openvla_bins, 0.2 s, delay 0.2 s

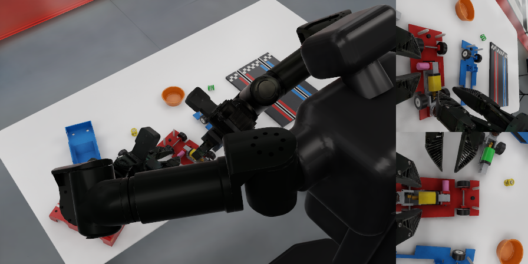R 10 54 1372, -33 34 88, 62 -63 47, 36. L -72 69 1373, 50 -16 85, 76 56 -34, 23. Camera 1170, -1 -62 -78

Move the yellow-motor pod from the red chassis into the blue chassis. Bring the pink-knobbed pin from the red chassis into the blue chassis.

128 128 128 127 128 128 96 128 128 129 128 129 124 63
